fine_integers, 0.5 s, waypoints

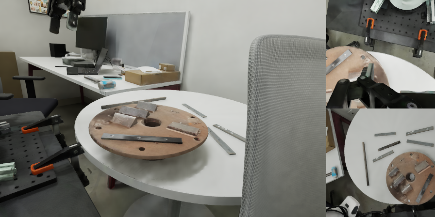R 229 47 301, -22 -19 -96, -29 95 -12, 84. Camera 150 -499 298, 57 75 -34, 81 -58 9
22898,4723,30097,4070,-28520,2340,8400

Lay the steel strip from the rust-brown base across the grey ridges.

27221,-4615,26572,-1333,-29896,1385,8400
